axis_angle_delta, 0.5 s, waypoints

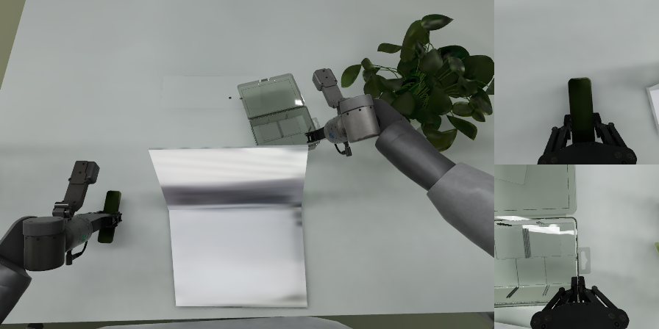R 524 -192 80, 31 9 -95, 27 -96 0, 2. L 318 318 61, 39 -2 -92, -4 -100 1, 34. Camera 147 3 858, 36 -2 -93, 0 -100 2

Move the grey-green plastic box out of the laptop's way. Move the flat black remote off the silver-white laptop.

right position: -2.9 -7.4 -0.5; rotation: 0.00 0.03 1.00 5.5; gripper: 0.0
left position: 1.7 4.7 -0.7; rotation: 0.04 0.02 -1.00 21.7; gripper: 2.0
